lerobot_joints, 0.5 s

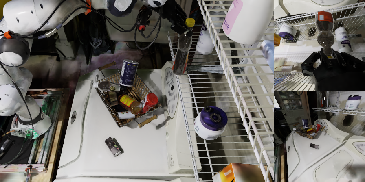R joints -7 11 17 -77 -25 132 28, 767 57 525, 75 -14 -65, 18 98 -1, 32. Camera 553 -602 1022, 2 60 -80, 100 -2 0
{"j1.pos": -6.6, "j2.pos": 10.7, "j3.pos": 16.5, "j4.pos": -76.5, "j5.pos": -24.6, "j6.pos": 132.5, "j7.pos": 27.7, "grip.pos": 38}

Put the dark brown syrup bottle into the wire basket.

{"j1.pos": -6.1, "j2.pos": 12.4, "j3.pos": 16.6, "j4.pos": -72.3, "j5.pos": -23.9, "j6.pos": 130.8, "j7.pos": 26.6, "grip.pos": 0}
